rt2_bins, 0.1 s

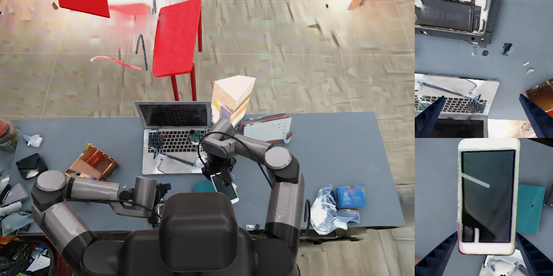R 359 -109 112, -23 -8 -97, -33 94 0, 82. L 297 168 147, 30 6 -95, -17 98 1, 101. Camera 0 -45 1351, 39 -1 -92, -3 -100 0

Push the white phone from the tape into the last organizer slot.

0 134 137 134 129 128 105 150 127 107 135 127 129 112 1
